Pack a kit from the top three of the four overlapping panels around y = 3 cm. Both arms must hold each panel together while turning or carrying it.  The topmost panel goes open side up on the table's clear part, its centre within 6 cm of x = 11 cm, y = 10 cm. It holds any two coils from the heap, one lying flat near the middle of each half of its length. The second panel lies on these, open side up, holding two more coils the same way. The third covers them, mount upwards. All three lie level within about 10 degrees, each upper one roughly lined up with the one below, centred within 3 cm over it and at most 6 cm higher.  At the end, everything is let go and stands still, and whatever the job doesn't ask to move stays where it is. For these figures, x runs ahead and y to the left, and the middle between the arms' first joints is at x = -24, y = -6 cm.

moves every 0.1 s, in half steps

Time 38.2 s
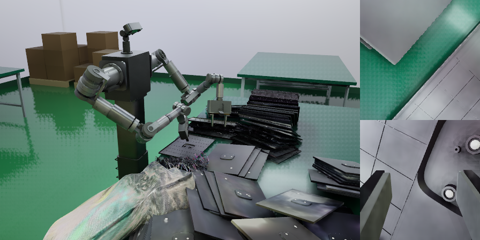C519 R507708736523588541492543410033e446660641 L558683734496594465404487476080e523651816

R428532358463512510500e492510433
R426526348460516508500e491508431
R425518346460516507500e490504433
R433508354463516503500e488504438
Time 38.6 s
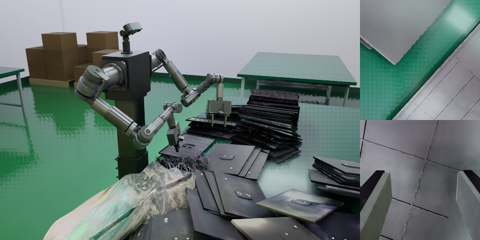C519 R490712704520598510478515403033e444662628 L558683734496594465404487476080e523651816

R443504370468518501500e488502445
R456500401477514500500e491500459
R476498441485508499500e493500475
R492498479e496500491
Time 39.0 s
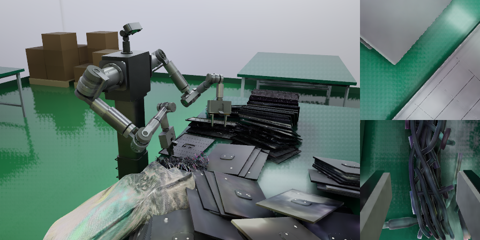C519 R483713686520598493470500405033e442662620 L558683734496594465404487476080e523651816

R499500496
hold
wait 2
R504512499501496502500 L500500500502502493500
R507524497500494500500 L500500500503504486500
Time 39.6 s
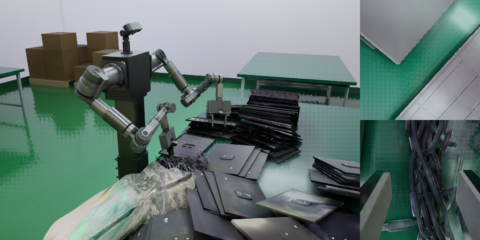C519 R483714686520598494471500404033e441662620 L558683734499594466403491477080e523651816

R508528493500494500500e466526506 L498502501505506485500
R506526493500494500500e458534514 L498502501505506485500
R499522498 L500500500502504489500
R500518500 L500502500506506481500
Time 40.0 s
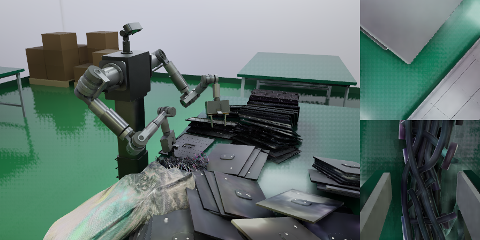C519 R485718685521598494474500403033e436667621 L559683734509595469402503480080e522652817

R502518499e472522517 L500502500508508469500
R502512499501498502494e466524523 L497502499509512467500
R495506504501500502494 L496502501509512467500
R495494504500502500488 L500496500511512466500
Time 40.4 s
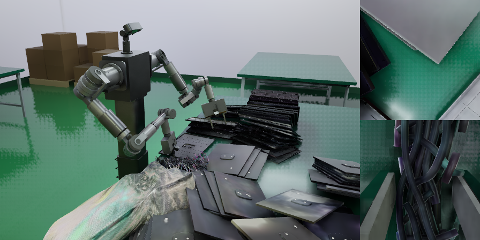C519 R485720684520598494475499403026e432670624 L560683734531591474405529488080e521654819

R495484504500500500488 L502494499509510467500
R492468507502500499488e491508522 L507484495509510467500
R489454511502500499490e494506530 L511478496510510469500e479522484
R482430522503500501492 L521460492513522478500e492508473
